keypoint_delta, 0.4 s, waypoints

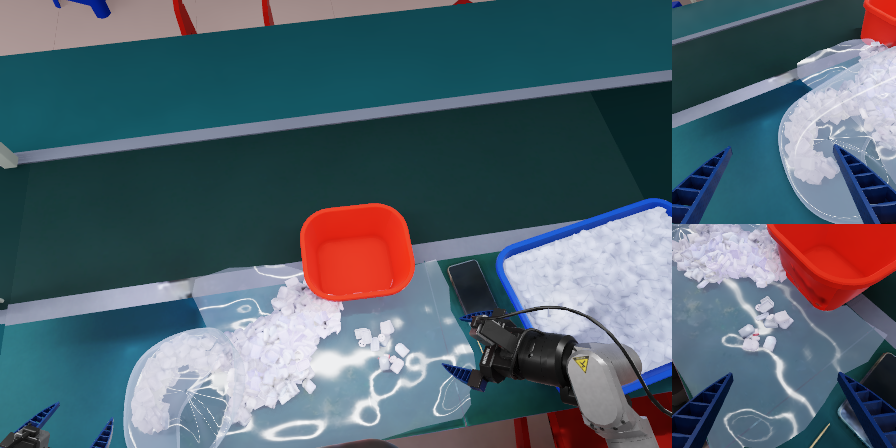R 254 966 182, -61 74 29, 45 2 89, 102. L -465 908 36, 18 57 80, 97 4 -25, 102. Camera 1115, 0 90 43, 100 0 0

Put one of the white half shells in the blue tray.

R481502535584542432507538455
